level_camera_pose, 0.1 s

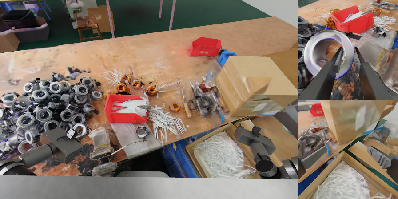R 564 686 342, 40 48 78, 89 0 -46, 78. L -284 649 280, 41 61 68, 83 5 -55, 18. Base. Camera 809, 3 80 60, 100 -4 0
R641671335540548578589500454078 L429662320541561568583505445018 B500500500

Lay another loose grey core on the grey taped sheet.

L441653326548556568576512436000
